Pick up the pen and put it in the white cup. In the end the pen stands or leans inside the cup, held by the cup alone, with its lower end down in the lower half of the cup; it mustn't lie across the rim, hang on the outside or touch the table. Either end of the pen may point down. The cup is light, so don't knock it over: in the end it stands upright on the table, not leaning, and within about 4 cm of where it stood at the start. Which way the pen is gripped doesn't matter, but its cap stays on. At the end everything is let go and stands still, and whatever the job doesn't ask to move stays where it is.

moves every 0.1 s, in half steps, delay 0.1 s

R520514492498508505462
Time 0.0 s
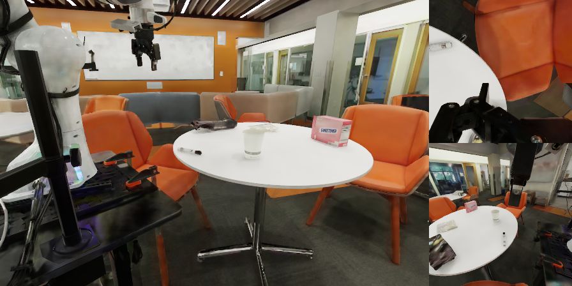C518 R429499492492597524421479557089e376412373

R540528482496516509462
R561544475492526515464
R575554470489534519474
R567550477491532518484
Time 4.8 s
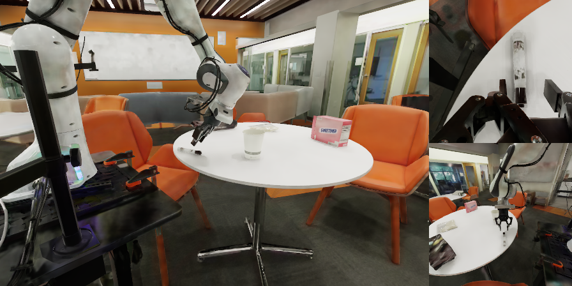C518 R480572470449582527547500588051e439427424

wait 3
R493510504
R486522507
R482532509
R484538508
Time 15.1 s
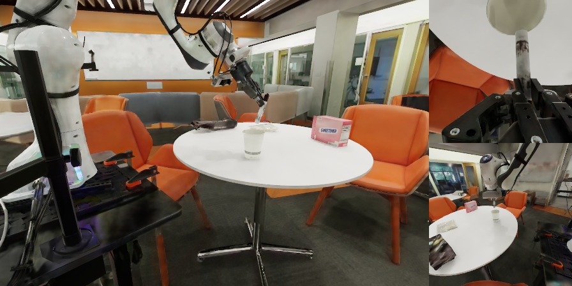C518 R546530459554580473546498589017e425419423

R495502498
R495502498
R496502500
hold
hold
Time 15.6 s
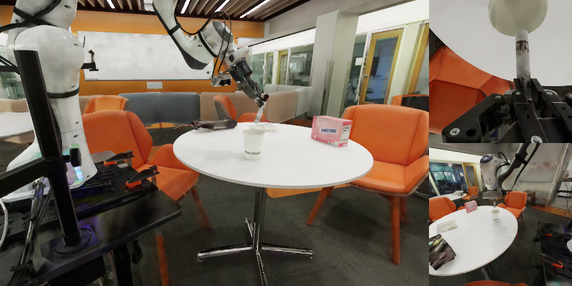C518 R545530459553580473546499589017e425419423

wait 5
R494518501
R483536502
R483564502
R486586503
R496586505
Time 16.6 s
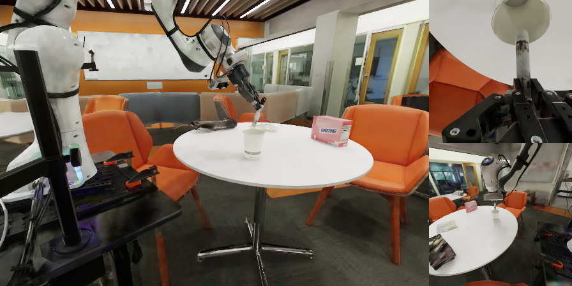C518 R542536459553581474545499589017e426420424

R503590505
R509582504500504496490
R513574503500504496490
R514564502500504496490
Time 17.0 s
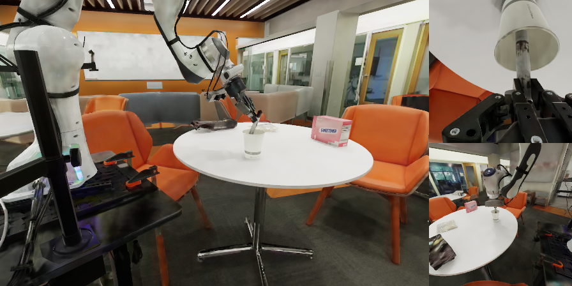C518 R540548459552581475545499589017e429423428

R518552504499504494490
R521540505499504494490
R522532507499504494490
R524526508499502494490
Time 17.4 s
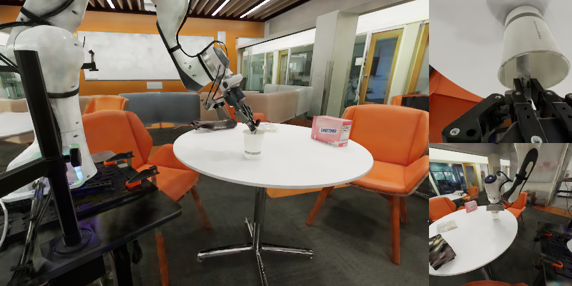C518 R539555458552582474545499589017e431426431

R525524510498502492490
R524524508498502492490
R524524508498502492490
R525522510499502494490
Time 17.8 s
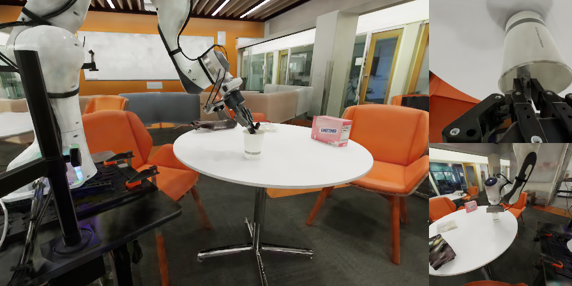C518 R539558458552582475545499589017e432427433

R525516510499504494490
R525510510499504494490
R524506508499504494490
R524506508499502494490
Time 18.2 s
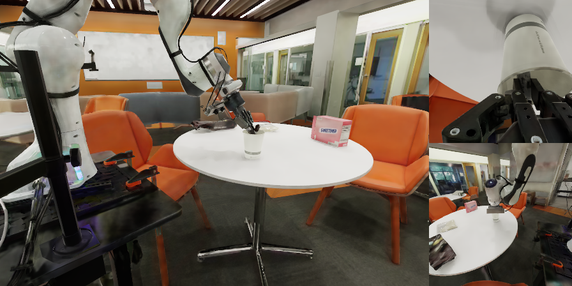C518 R539559459552582475545499589017e432428434

R524506508499502494490
R523506506499504494490
R520506508497502495490
R514506506
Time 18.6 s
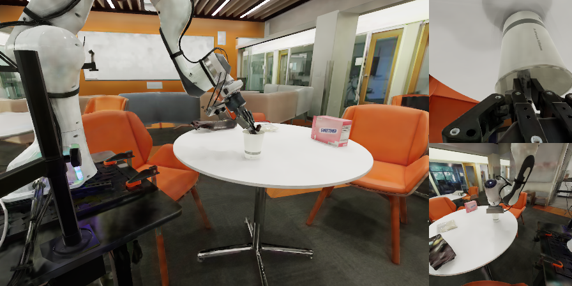C518 R541559459553581474546498589017e433429435

R506504504
hold
hold
R498496496
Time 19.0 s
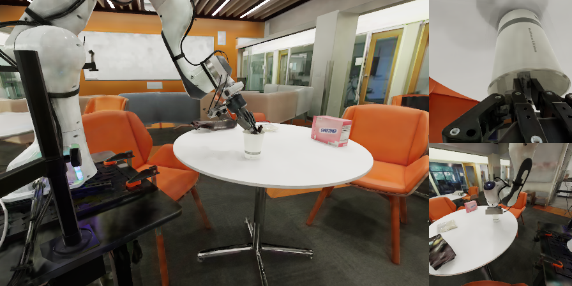C518 R542560460554580473546499589017e433431437

R498496496
R496496497
R497496499
R497496499
R497496499
R497496499
R497496499
R497496499
R497496499
R496498497
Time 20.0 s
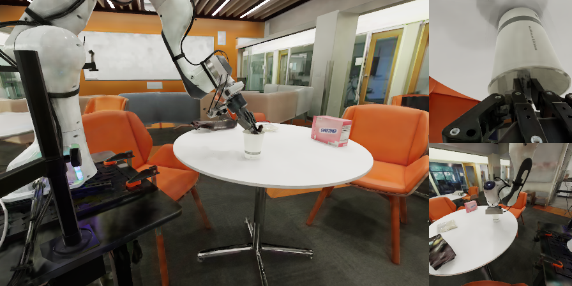C518 R542560460554580473546498589017e433431437

R496500497
R496500497
R495500496
R495500496501500502521
R495500496501500502521
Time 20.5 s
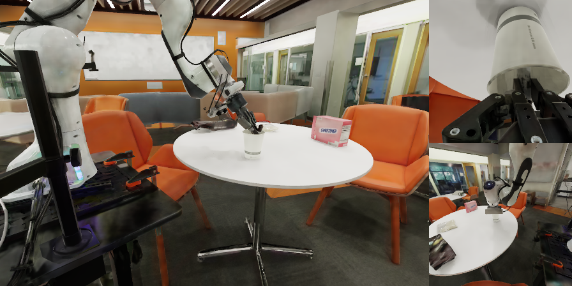C518 R542560460554580473546498589017e433431437

R494500496501500502521
R495500498500500500512
R493492499
R492484502
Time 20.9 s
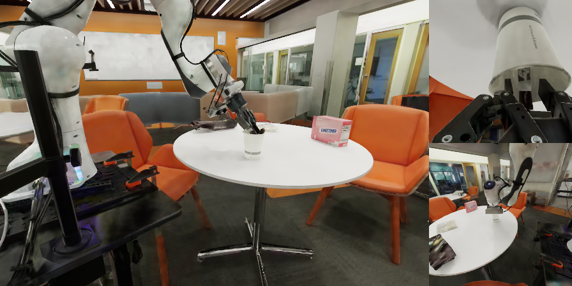C518 R542559459554580473546498589038e432430436

R486456507
R479430511
R468402516
R458382519
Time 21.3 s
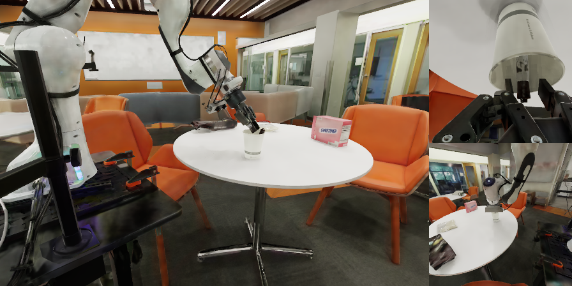C518 R541552461555579473546498589038e429426432

R453384518
R452394516
R462434509
R472470503
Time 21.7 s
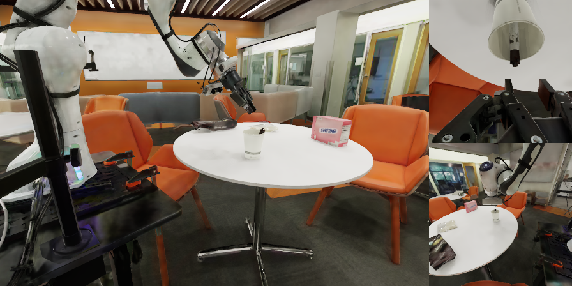C518 R536534463556579474545498589038e423419425

R482496500501502506500
R487510500
R493510504
R500504504
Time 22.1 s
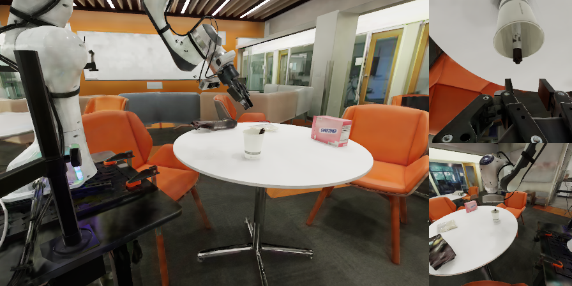C518 R534534463554580474546498589038e420417422

R505500504
R508500503
R509498500
R509498500
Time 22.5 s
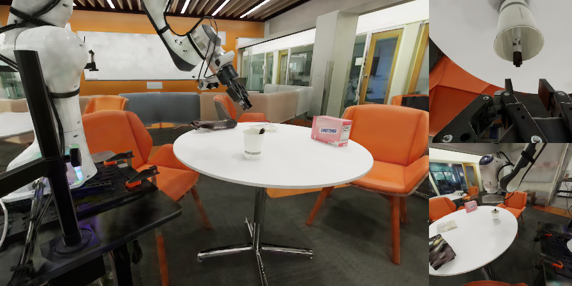C518 R533534463553581474546498589038e420417422

R508500503
R506500504
R507500505
R506500504
R506500504
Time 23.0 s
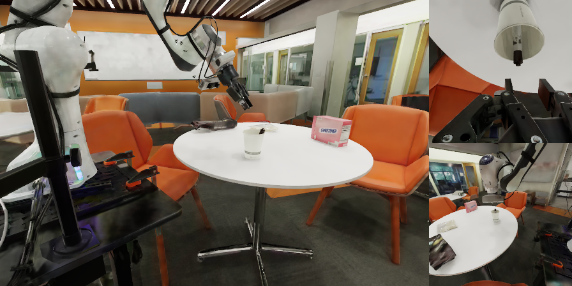C518 R534534463553580474546498589038e420417422

R504500503
hold
hold
hold
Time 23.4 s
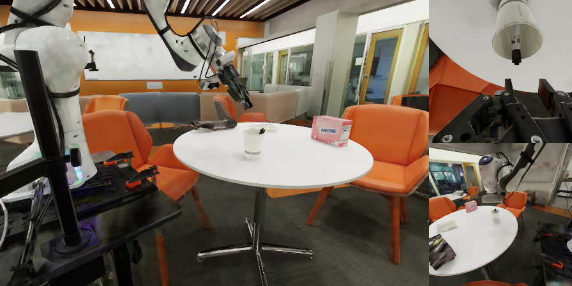C518 R534534464554580473546498589038e421417423

hold
hold
hold
hold
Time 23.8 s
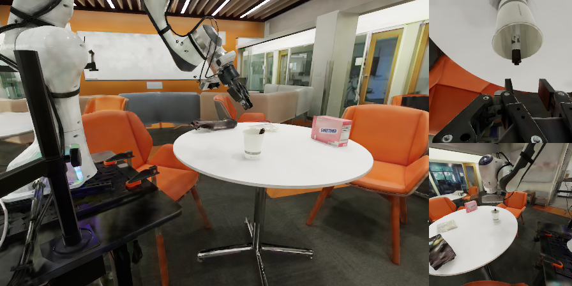C518 R534534464554580473546498589038e421417423

hold
hold
hold
hold
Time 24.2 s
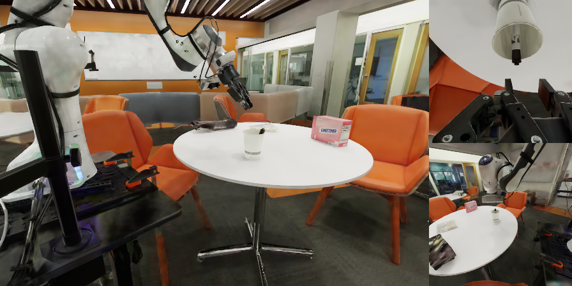C518 R534534464554580473546498589038e421417423

hold
hold
hold
hold
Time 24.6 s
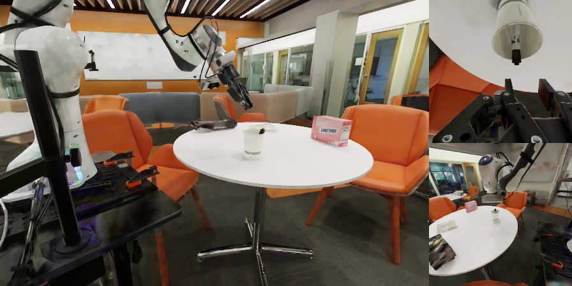C518 R534534464554580473546498589038e421417423

done
